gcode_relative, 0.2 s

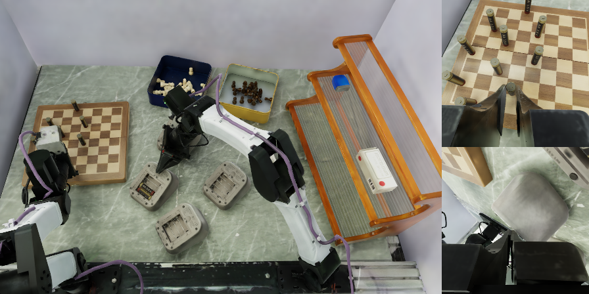R 292 115 81, -18 58 -79, -10 -81 -57, 0. L 323 386 81, 90 23 -37, 24 -97 0, 13. Camera -171 -6 968, 51 -5 -86, -2 -100 5

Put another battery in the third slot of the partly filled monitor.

T2 G91 G1 X-7.8 Y-5.0 Z32.0 A6.8 B7.9 C-5.0 S0.0
